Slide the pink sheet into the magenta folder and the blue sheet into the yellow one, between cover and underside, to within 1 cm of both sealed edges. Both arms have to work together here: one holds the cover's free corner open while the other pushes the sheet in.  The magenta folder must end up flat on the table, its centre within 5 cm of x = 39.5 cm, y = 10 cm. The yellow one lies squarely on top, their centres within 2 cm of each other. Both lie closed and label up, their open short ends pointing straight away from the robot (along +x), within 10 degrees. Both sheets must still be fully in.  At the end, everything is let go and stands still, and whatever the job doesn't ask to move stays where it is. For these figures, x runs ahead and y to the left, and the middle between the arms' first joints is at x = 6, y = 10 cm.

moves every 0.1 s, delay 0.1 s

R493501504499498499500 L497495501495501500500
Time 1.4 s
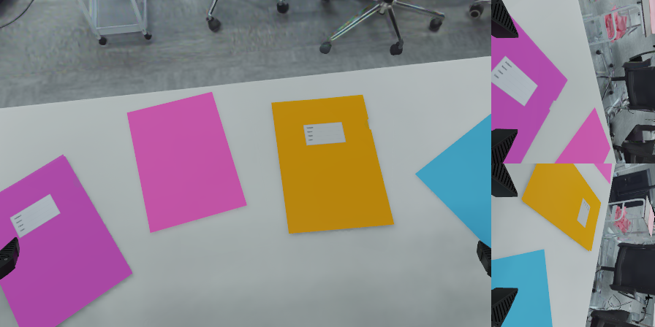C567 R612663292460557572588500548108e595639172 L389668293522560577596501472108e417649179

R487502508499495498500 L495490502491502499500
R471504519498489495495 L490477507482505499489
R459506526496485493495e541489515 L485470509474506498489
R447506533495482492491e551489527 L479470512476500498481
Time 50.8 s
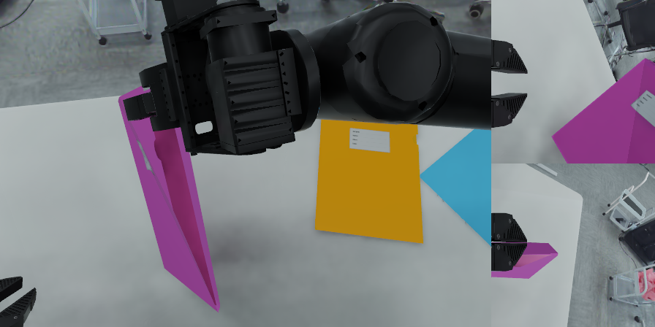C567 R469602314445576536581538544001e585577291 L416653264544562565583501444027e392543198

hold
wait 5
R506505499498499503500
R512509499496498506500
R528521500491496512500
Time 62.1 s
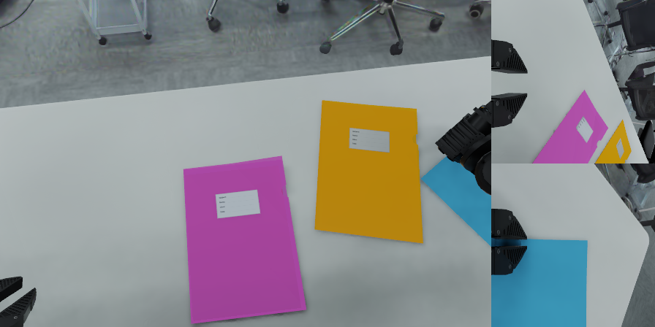C567 R631686347550577540564499423008e633603251 L416653264544562565583501444027e392543198

R467480487501478500492
R459487483501473500492
R455494477500470500492
R454498475500469500492
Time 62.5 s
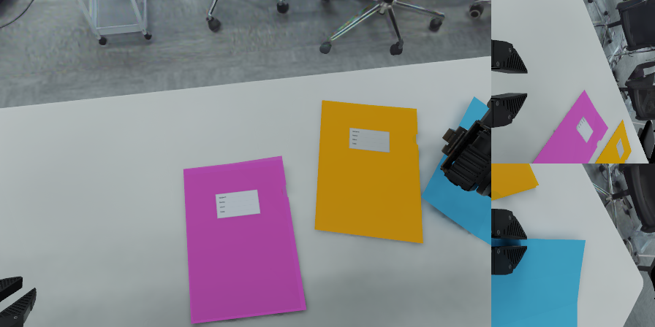C567 R614679340530576558589501453008e639594241 L416653264544562565583501444027e392543198

R454499475500470499492
R454499474499470499492
R453498475499470500492
R455497476500470500492
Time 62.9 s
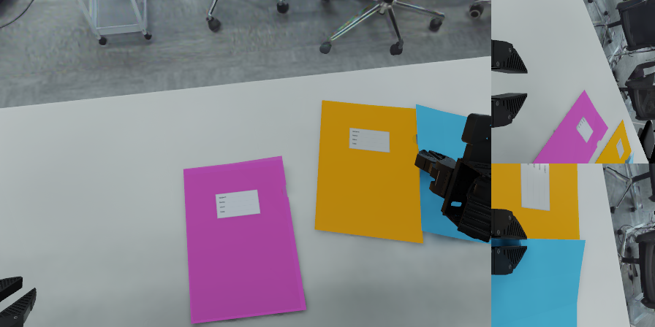C567 R595679330502577564600500497008e642587233 L416653264544562565583501444027e392543198

R454498476500469500492
R454498476500470499493
R454497477501470499492
R453496477501470500493
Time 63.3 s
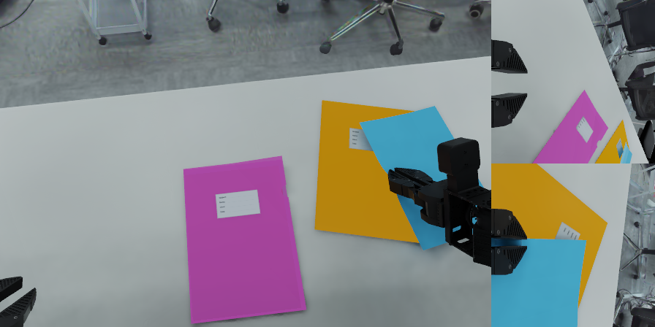C567 R575679319473577559591500541008e643583229 L416653264544562565583501444027e392543198

R454496477500470500492
R453496478501470500492
R452495480502469500492
R451495479501469501493
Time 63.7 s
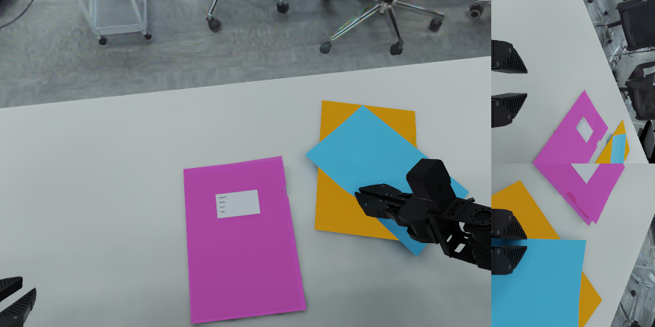C567 R557679307451577541564500577008e643584231 L416653264544562565583501444027e392543198

R451494481501469501492
R451494481501469500492
R451494481502470500492
R450494481502470501492
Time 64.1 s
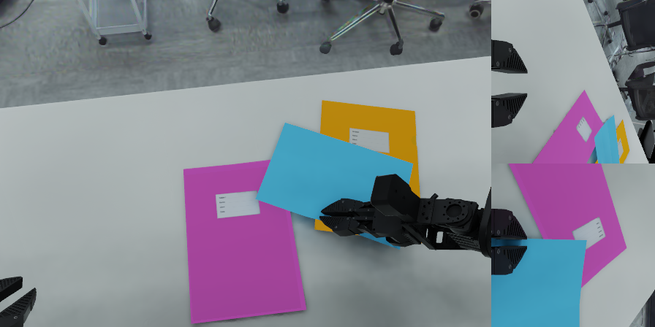C567 R538678296438577515524501597008e640591240 L416653264544562565583501444027e392543198

R451495480501469501492
R451494481501469501492
R451496481501470501492
R452498480501470501492
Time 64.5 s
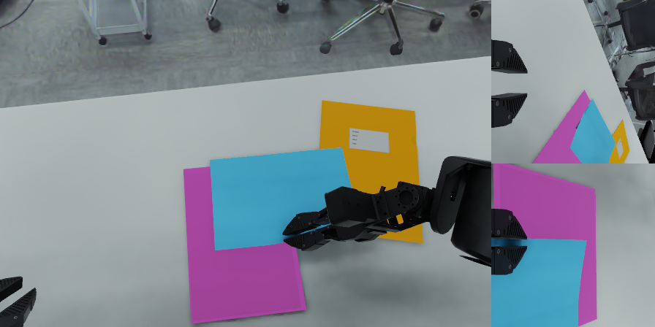C567 R521677287437577489484501599008e634600251 L416653264544562565583501444027e392543198

R458506482501474501492
R462513485501477501492
R474519489501484501492
R483519494501490501492
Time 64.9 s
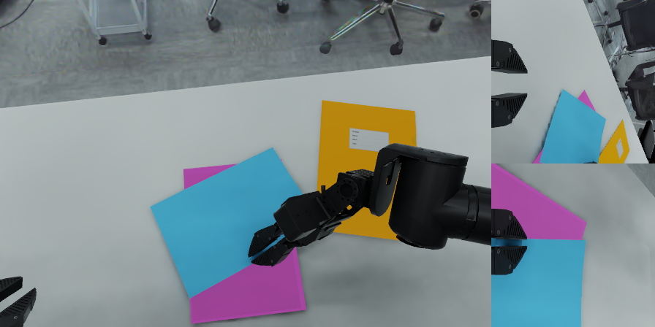C567 R505682278445577467449500586008e621610265 L416653264544562565583501444027e392543198

R494515498500496500492
R497509499
R499504500
hold
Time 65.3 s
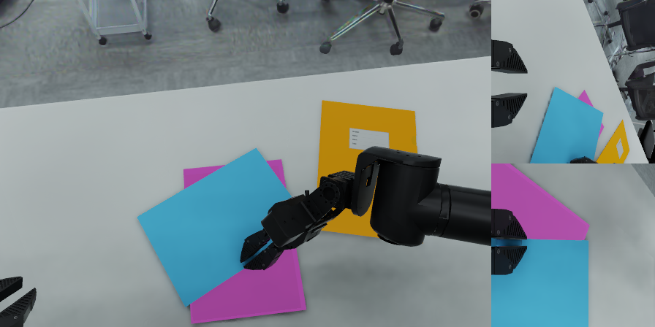C567 R503687278446577465446500584008e617613267 L416653264544562565583501444027e392543198

hold
hold
hold
hold
hold
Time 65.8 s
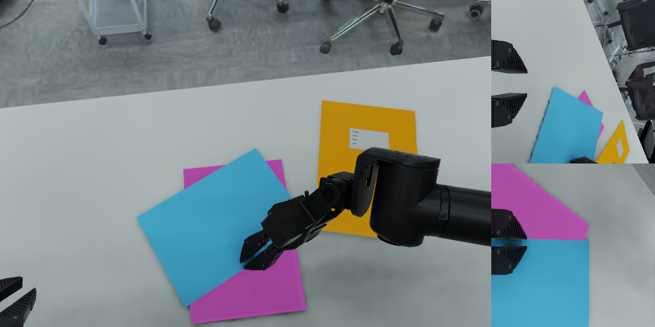C567 R503687278446577465446500584008e617613267 L416653264544562565583501444027e392543198

hold
hold
R500499501500500500506
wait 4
R500499500500500500514
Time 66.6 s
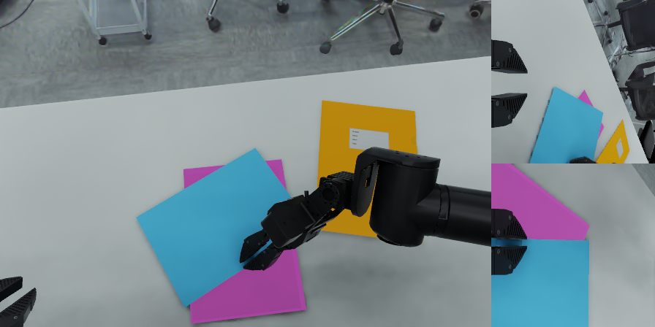C567 R503687278446577465446500584009e617613267 L416653264544562565583501444027e392543198

R500499500500500500505
R501491501500500500508
R503484502
R512479510498507500505
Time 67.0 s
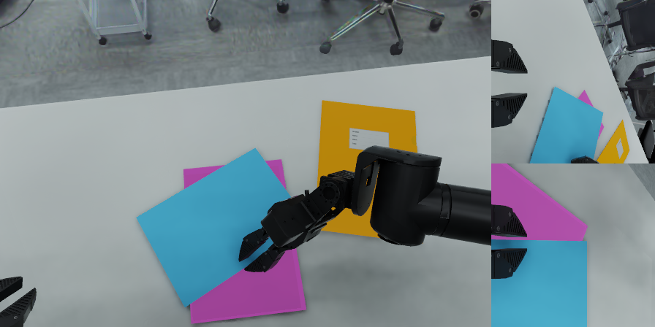C567 R503684278446576465446500584017e619611266 L416653264544562565583501444027e392543198

R521478516495513500500
R535485528491523499500
R543491536487531498500
R552498540485536498500
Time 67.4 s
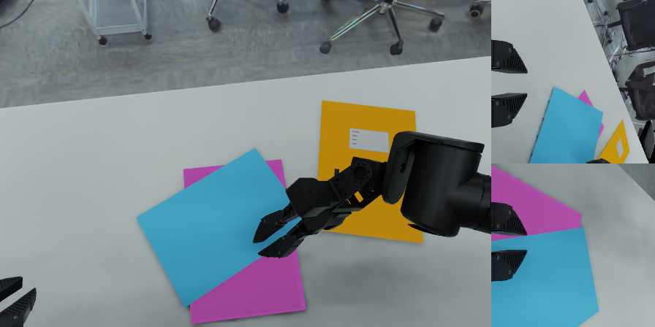C567 R515677288437573472474513596020e626605260 L416653264544562565583501444027e392543198

R553500540485537498500
R556503540484537498505
R555502541484537498505
R555502541484537498506
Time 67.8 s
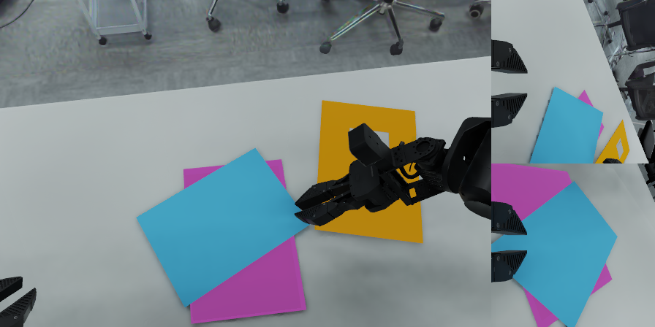C567 R532676303429570490519533592022e634599252 L416653264544562565583501444027e392543198

R554501540484537498500
R555501540484537498500
R555499541484536498500
R555499541484537498500
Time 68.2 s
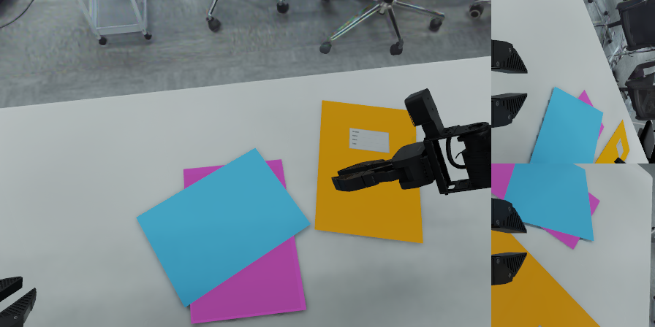C567 R555677322433573512567553552026e637595248 L416653264544562565583501444027e392543198

R554499541485537498500
R554499540485536499505
R553499540484536499505
R553500540484536499506
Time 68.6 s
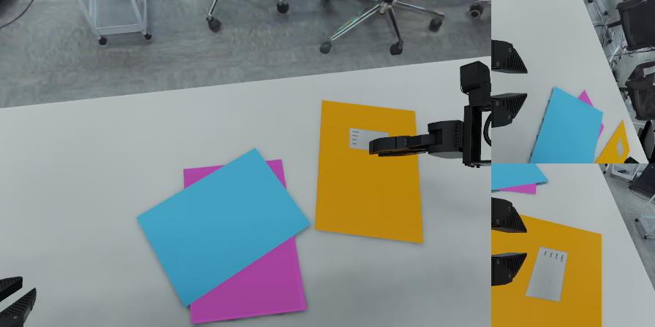C567 R577676339446580528582557497030e636595250 L416653264544562565583501444027e392543198

R552499540484537499500
R549502537486534499500
R545504534487530499500
R537511527491520499500
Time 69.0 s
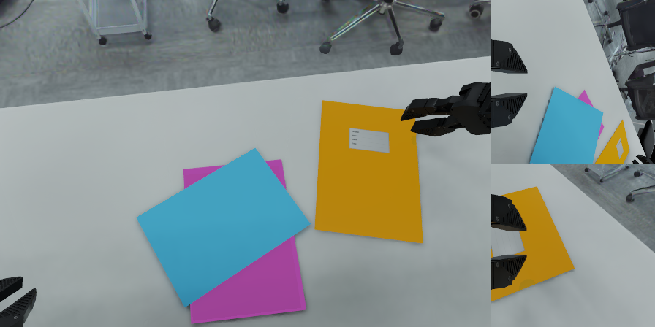C567 R594676353462587532572550452033e632597256 L416653264544562565583501444027e392543198

R528515523495512500500
R522520516497505500500
R518520513
R513515508
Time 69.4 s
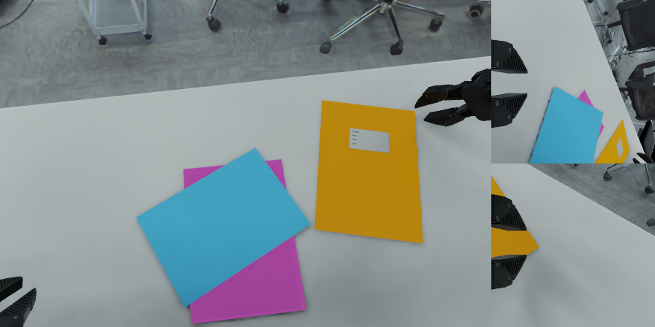C567 R606683363467589532564546438033e624601266 L416653264544562565583501444027e392543198

R508510505
R504505502
R502502500
hold
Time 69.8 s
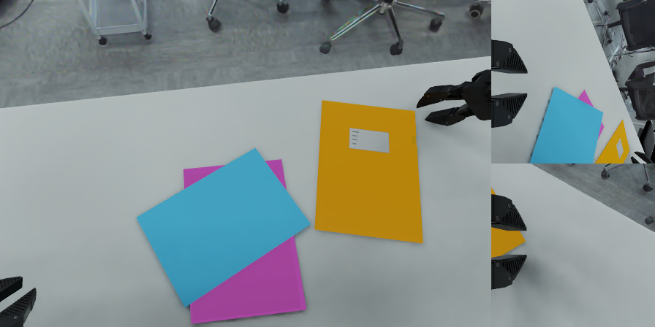C567 R608686364467589532563546438033e620602270 L416653264544562565583501444027e392543198

hold
R500502499
R500502499
hold
hold
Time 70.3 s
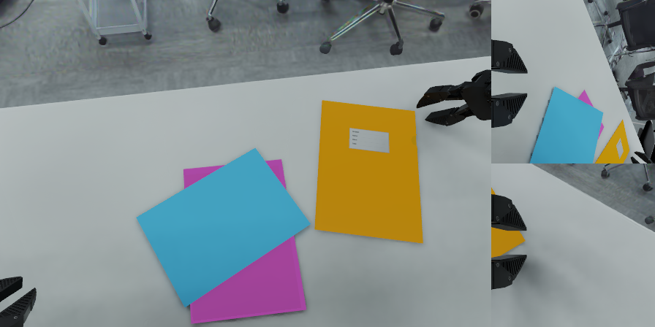C567 R608686364467589532564546438033e619602270 L416653264544562565583501444027e392543198

hold
R500502500
R499503500
R498504500
R498505500
R498506500
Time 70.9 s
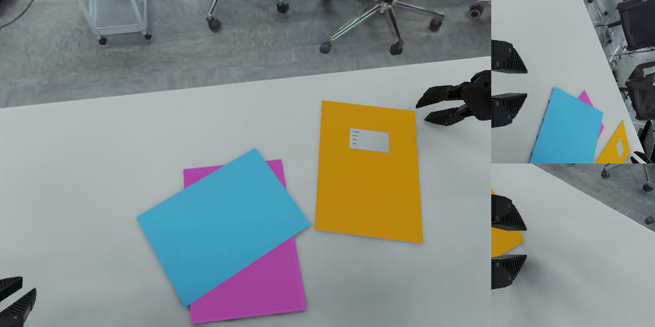C567 R607686365467589532564546438033e619602270 L416653264544562565583501444027e392543198

R499506499
R499506499
R499505499
R499505499
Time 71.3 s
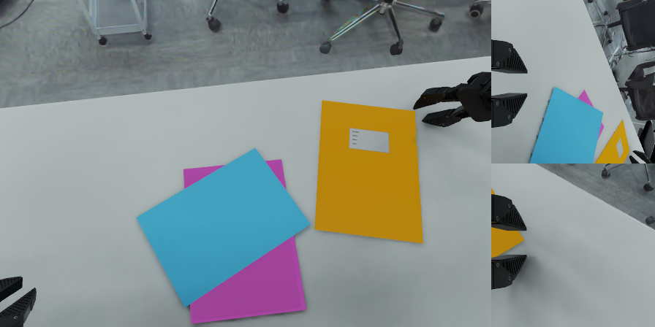C567 R606688365467589532564546438033e618603271 L416653264544562565583501444027e392543198

R500506499
R500507499
R500507499
R500506498
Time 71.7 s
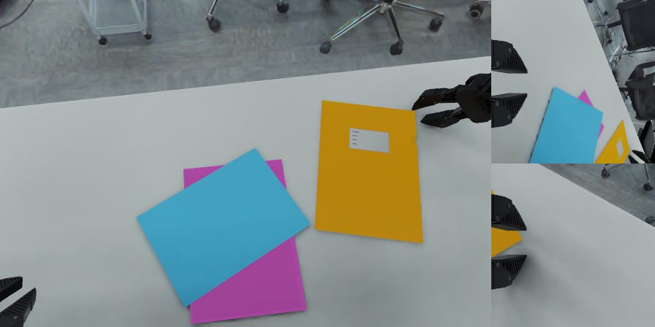C567 R606690365467589532564546438033e618603271 L416653264544562565583501444027e392543198

R500500500
hold
hold
hold
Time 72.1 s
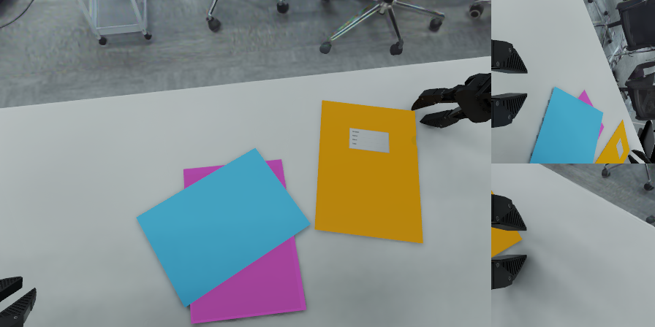C567 R606690365467589532564546438033e617603272 L416653264544562565583501444027e392543198

hold
R498500500 L507501500
R495500499501499500500 L514502501
R491500499 L532504503
R491501499 L545506505500502500500
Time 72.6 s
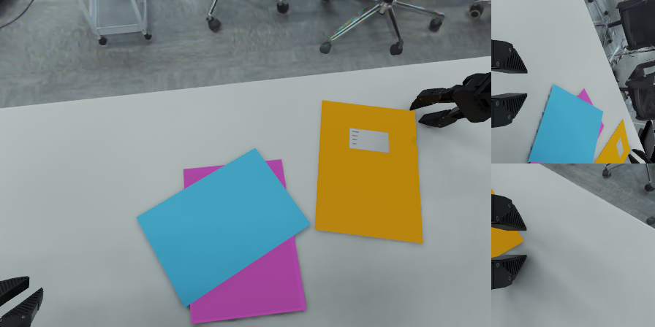C567 R605690365467589532564546439033e618603271 L420654264543562566583501444027e391543198

R491499500501500502500 L558506506500504499500
R492497500 L562507507500503499500
R494494500508500508500 L565509506499505499500
R493492500515500515500 L565510505499508499500
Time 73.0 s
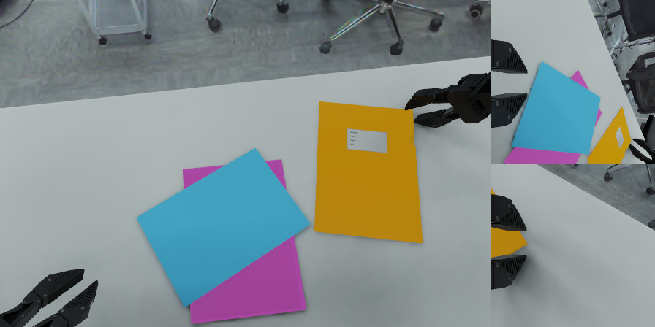C567 R599687366460584537562554443033e622604267 L445659268546563563581501441027e388549201

R500495494517500516500 L563514506500511500500
R496494494519498516500 L562517507499514501500
R493493493520491509500 L561518507499516501500
R491493492520485502500 L561518508500517501500
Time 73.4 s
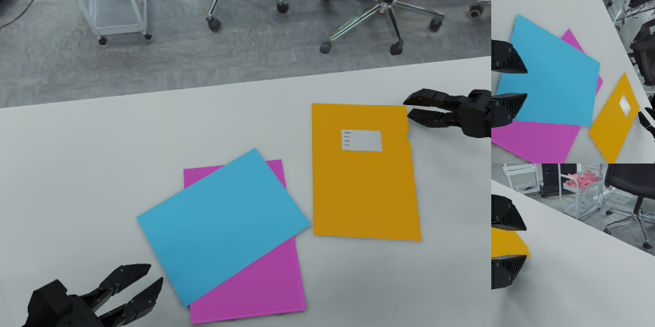C567 R597684365442561554550579465033e628605259 L469668270555566552568500427027e381569205

R488489494521482500496 L555519508500514501500
R488489493521482499500 L549517509500511500500
R488490494521482498493 L538517509501507500500
R487490493521482498495 L530517509501503500500
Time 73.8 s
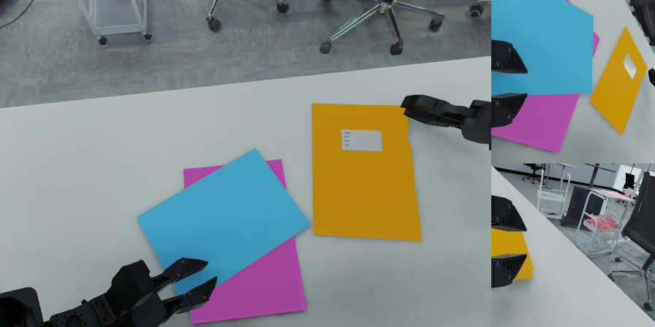C567 R592678363427543553554584507029e628605259 L489677273562567540555500416027e379602206

R488489494512481494491 L523518506
R488489493504481489493 L520517503
R489478500499483487487 L513513501
R490478499495483484490 L509508500
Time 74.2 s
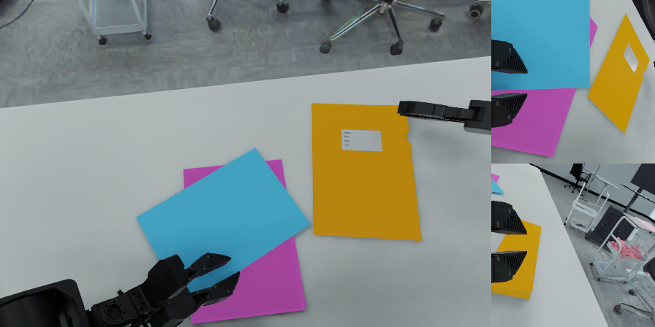C567 R588675358421550535560575529019e626602263 L497683275562567540554500416027e385621205

R492480503497489490488 L503504501
R494485505500495496493 L501502500
R500498500499499498489
R500499500500500500493
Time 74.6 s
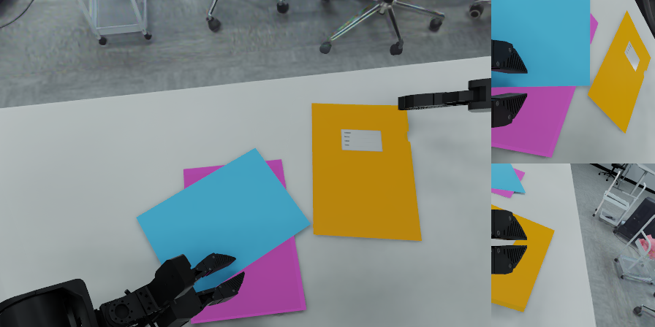C567 R586670359423558526564570533003e623598268 L498684275562567540554500416027e386624206

hold
hold
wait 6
R503502502498504501514
R506505503496508502507
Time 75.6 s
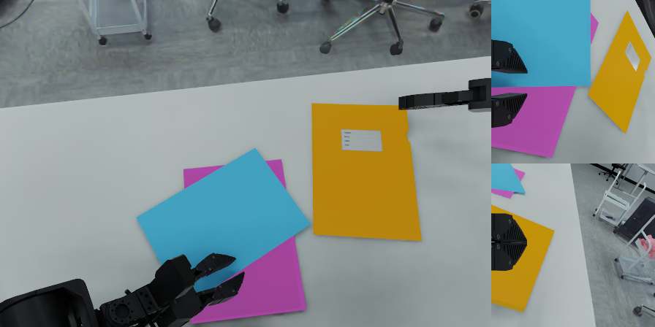C567 R586670359423558527564570531001e623598268 L498684275562567540554500416027e386624206

R514512505492516505510
R519516506489523509506
R526522506486529510516
R528524507484532511513
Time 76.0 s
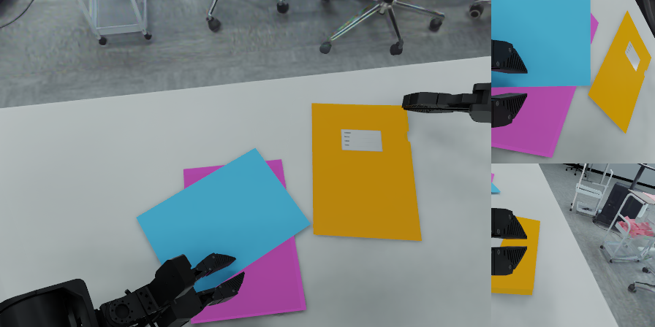C567 R593675363428555542561580500014e623601266 L498684275562567540554500416027e386624206

R528523506485530510518
R525522504486527509512
R518516502490519507511
R510512499494511504506
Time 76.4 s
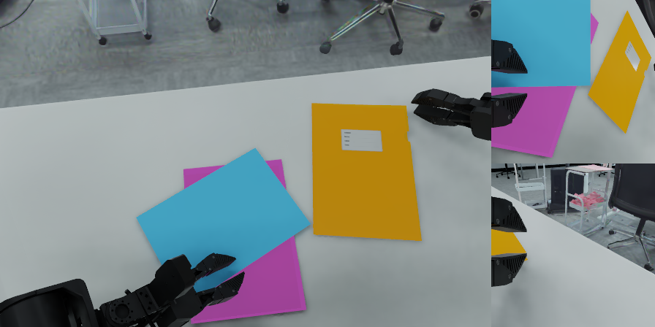C567 R601682366439556556545583466030e625606262 L498684275562567540554500416027e386624206

R505505501498506502500
R501502499
hold
hold
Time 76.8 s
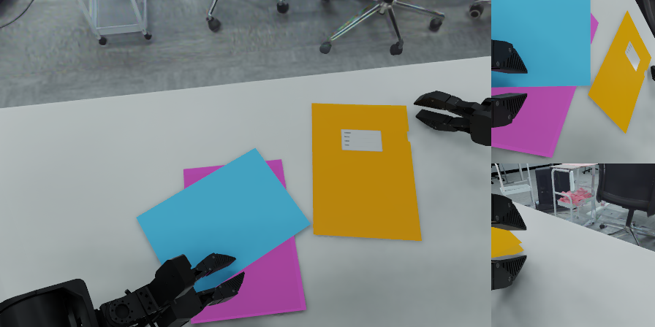C567 R603684366442556558540583460034e626608259 L498684275562567540554500416027e386624206

hold
hold
R500501501
R498503501
R497504501
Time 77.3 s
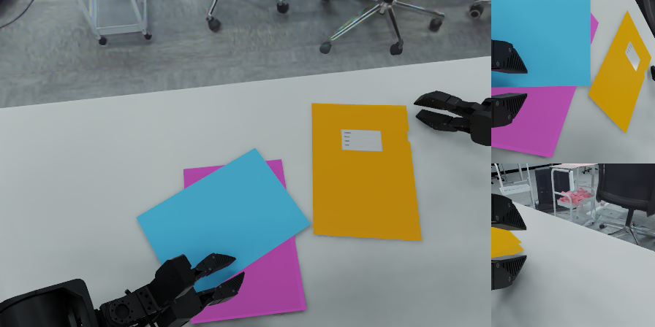C567 R603685366442556559540583460034e626608259 L498684275562567540554500416027e386624206

R496505500500499500500
R497504500
R498504500
R498504500
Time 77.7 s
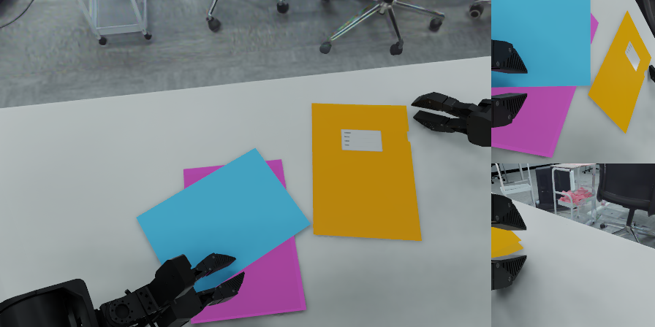C567 R603686366442556558540583460034e626609260 L498684275562567540554500416027e386624206

R498505500
R498505500
R499506499
R499504500
